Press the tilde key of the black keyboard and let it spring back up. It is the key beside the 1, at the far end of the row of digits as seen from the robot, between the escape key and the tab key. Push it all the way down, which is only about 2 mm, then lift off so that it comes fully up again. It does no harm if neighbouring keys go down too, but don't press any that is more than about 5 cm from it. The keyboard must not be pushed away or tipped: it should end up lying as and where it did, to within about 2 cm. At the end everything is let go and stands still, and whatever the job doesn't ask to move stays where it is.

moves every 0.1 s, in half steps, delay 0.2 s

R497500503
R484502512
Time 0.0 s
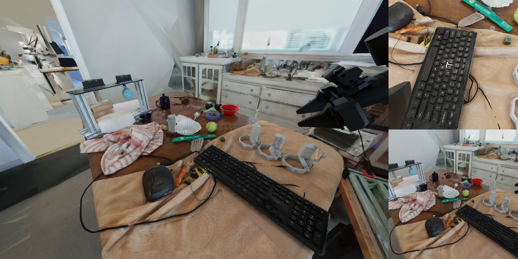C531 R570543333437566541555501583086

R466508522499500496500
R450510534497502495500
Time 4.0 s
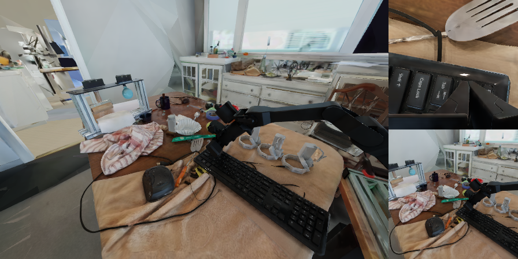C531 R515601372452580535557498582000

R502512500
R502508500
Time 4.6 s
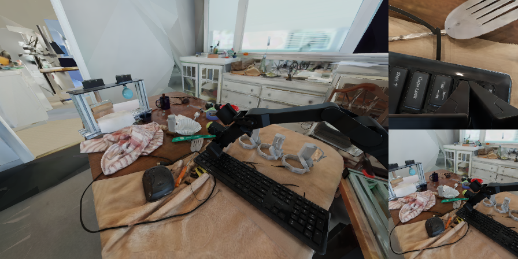C531 R515602373452580536557498582000

hold
hold
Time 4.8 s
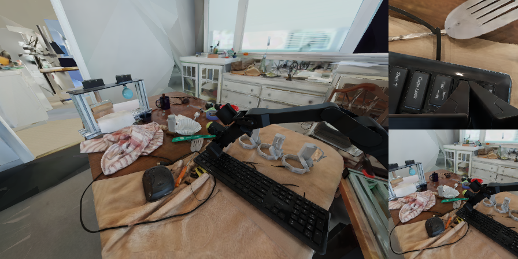C531 R515602373452580535557498582000

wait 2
R500488500
R502478500
R502470500
R500476500
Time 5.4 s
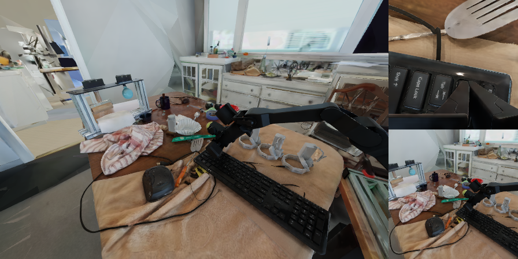C531 R515601372453581535557498582000

R500478500500500500540
R502480500500500500540
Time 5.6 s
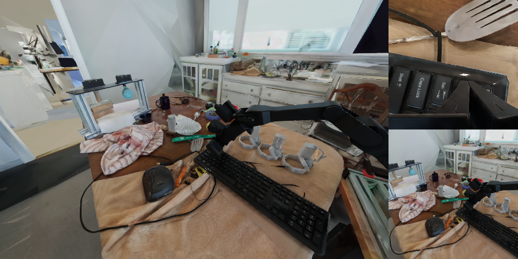C531 R515598372453581535557498582000

R507476496500500500540
R511474493500500500540
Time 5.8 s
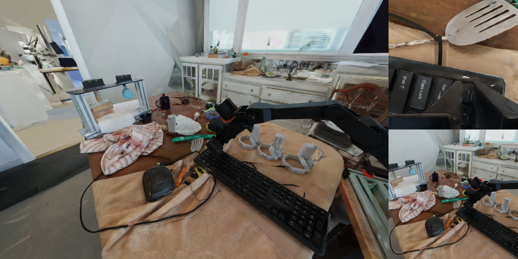C531 R516597372453581535557498582031

R512472491500500500538
R512472489500500500526
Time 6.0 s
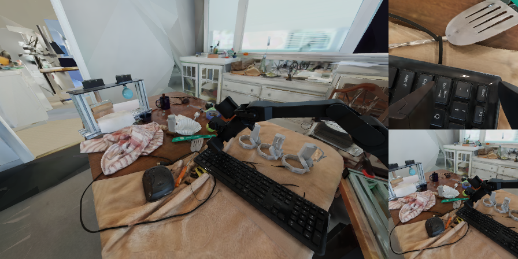C531 R516594372453581535557498582060

R513476493
R507484496
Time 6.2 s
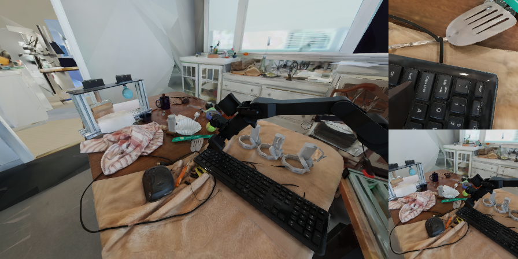C531 R518592371453581535557498582088

R502492498
hold
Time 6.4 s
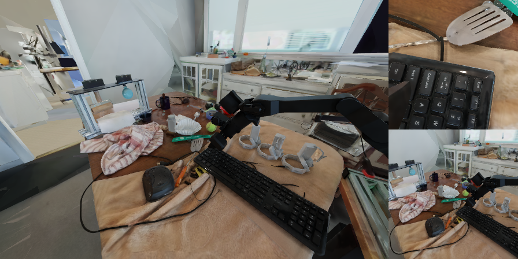C531 R518590371453581535557498582086

hold
hold
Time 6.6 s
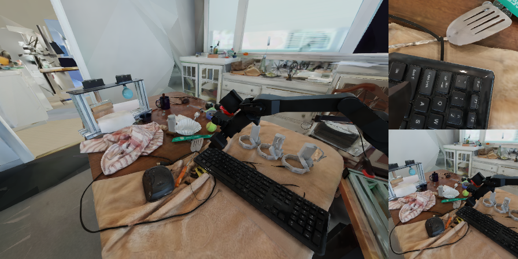C531 R518590370453581535557498582086

hold
hold
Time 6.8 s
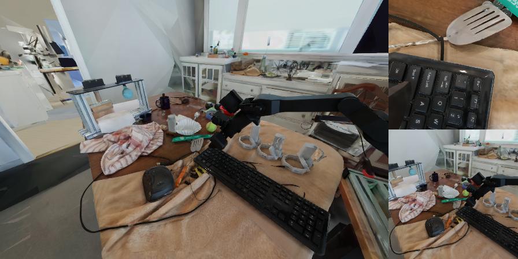C531 R518590370453581535557498582086

hold
hold
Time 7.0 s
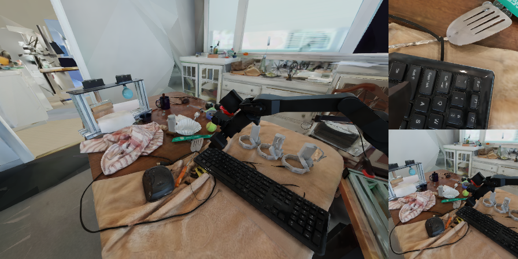C531 R518590370453581535557498582086

hold
hold
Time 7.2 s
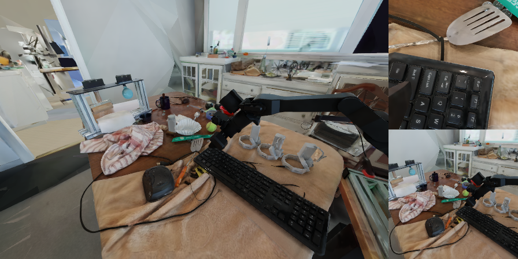C531 R518590370453581535557498582086

hold
hold
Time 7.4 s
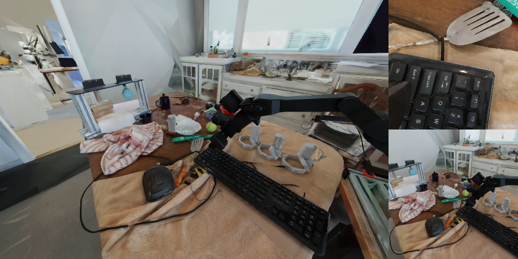C531 R518590370453581535557498582086

hold
hold
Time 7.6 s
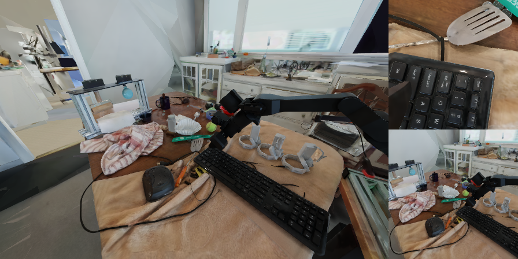C531 R518590370453581535557498582086

done
